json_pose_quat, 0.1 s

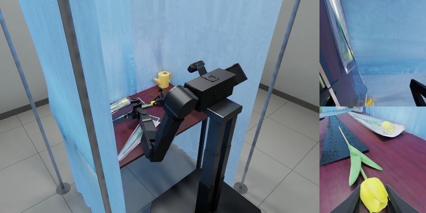R 590 -98 19, 47 82 -32, 87 -50 0, 35. L 556 130 114, 100 -6 3, -3 0 100, 99. Camera -641 853 1045, 64 -52 -56, -63 -77 0
{"right": {"position": [0.590, -0.098, 0.019], "rotation": [0.291, -0.703, -0.407, -0.505], "gripper": 0.035}, "left": {"position": [0.556, 0.130, 0.114], "rotation": [0.521, 0.508, 0.478, 0.492], "gripper": 0.099}}

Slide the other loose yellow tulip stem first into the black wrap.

{"right": {"position": [0.590, -0.098, 0.022], "rotation": [0.285, -0.706, -0.411, -0.501], "gripper": 0.031}}
